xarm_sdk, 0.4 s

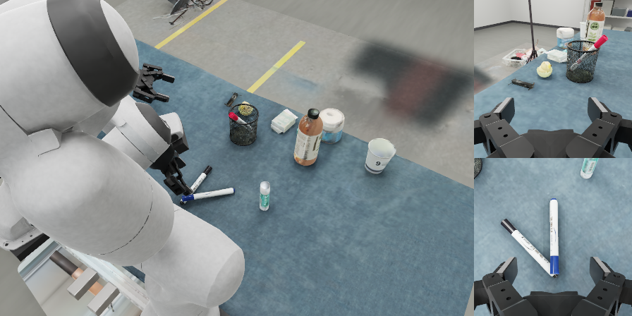R 235 -38 104, 33 -24 -91, -60 -80 0, 82. L 463 234 105, 52 -78 -34, -83 -56 0, 85. Camera -171 -520 889, 52 40 -75, 61 -79 0
right.set_servo_cartesian([234.6, -38.3, 103.9, -180.0, -24.3, -36.6])
right.set_gripper_position(821)
left.set_servo_cartesian([462.7, 233.7, 105.4, 179.6, -70.1, -55.9])
left.set_gripper_position(850)

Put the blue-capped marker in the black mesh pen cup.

right.set_servo_cartesian([247.7, -49.8, 82.7, -180.0, -24.0, -36.5])
right.set_gripper_position(301)
left.set_servo_cartesian([462.7, 233.7, 105.4, 179.6, -70.0, -55.8])
